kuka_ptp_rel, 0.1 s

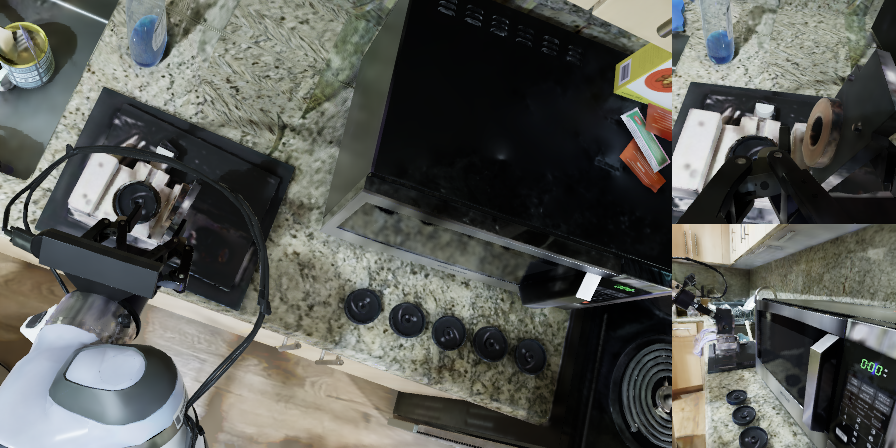R joints 21 10 11 -120 -84 134 -69, 636 234 191, 77 -35 -54, -34 -93 12, 57. Camera 452 208 1006, 21 -25 -95, -5 -97 24

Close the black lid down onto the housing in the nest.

PTP_REL {A1 0.20, A2 1.64, A3 0.42, A4 2.01, A5 0.67, A6 -0.81, A7 -9.22}
